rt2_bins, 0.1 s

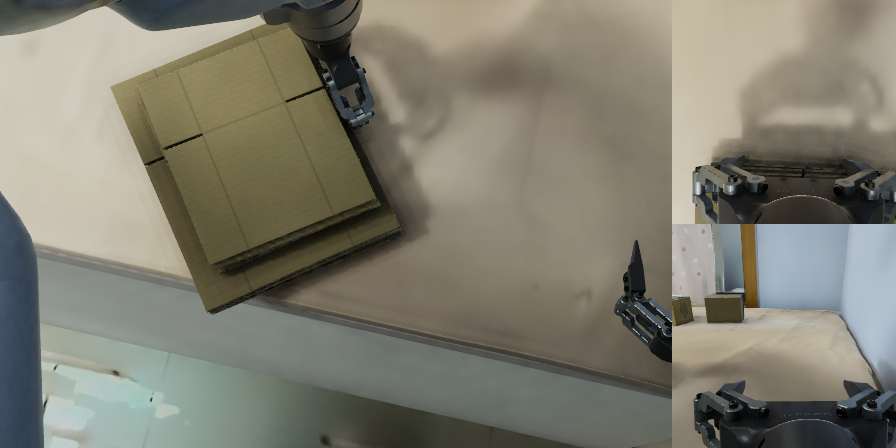R 423 -218 108, 95 12 -28, 13 -99 1, 103. L 556 150 -1, 5 -7 -100, -80 -60 0, 103. Camera 116 52 929, 29 7 -95, 22 -98 0

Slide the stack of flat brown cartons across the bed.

0 128 128 128 128 128 128 0 125 136 128 129 129 135 0
